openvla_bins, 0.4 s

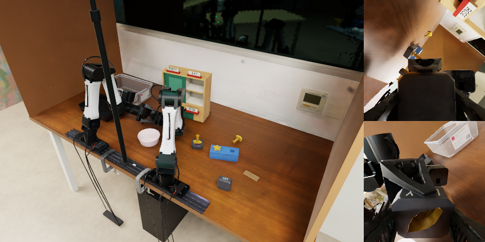R -147 -23 1434, -75 -26 61, 59 18 79, 60. L -152 -25 1439, 94 31 -12, 31 -95 -2, 60. Camera 901, -1 -82 -57

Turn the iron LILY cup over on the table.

128 128 128 128 128 128 54 128 128 128 128 128 128 72
